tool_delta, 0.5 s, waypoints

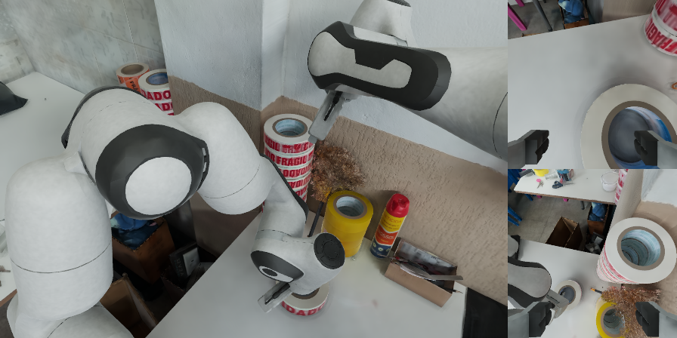R 148 413 617, -27 96 11, 39 1 92, 77. L 87 790 439, -21 94 26, 77 -1 64, 78. Camera 873, 0 66 75, 100 0 0

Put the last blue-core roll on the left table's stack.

R500500500500500500501 L475504555501497499499
